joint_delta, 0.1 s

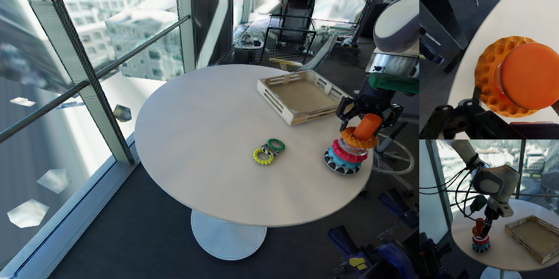R joints -8 18 -7 -129 16 127 21, 449 -83 116, -25 26 -93, 73 68 -1, 77. Camera 283 505 537, 61 -33 -72, -48 -88 0

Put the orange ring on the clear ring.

R500494500486501520497460
